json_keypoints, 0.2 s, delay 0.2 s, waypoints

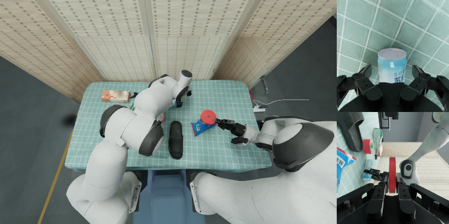R 374 -314 195, 43 90 0, 0 0 100, 15. L 590 -70 25, -6 16 -98, -93 -37 0, 85. Camera 150 -21 876, 38 1 -92, 1 -100 -1
{"right": {"points": [322.4, -422.9, 195.0, 373.7, -314.3, 177.7, 373.6, -314.3, 212.4]}, "left": {"points": [597.8, -89.3, 143.2, 541.4, -89.5, 25.0, 638.8, -50.4, 25.1]}}

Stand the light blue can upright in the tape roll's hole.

{"right": {"points": [321.9, -422.6, 195.2, 373.7, -314.3, 185.0, 373.7, -314.3, 205.2]}, "left": {"points": [595.8, -88.0, 145.1, 564.9, -78.3, 26.9, 611.5, -59.6, 26.9]}}
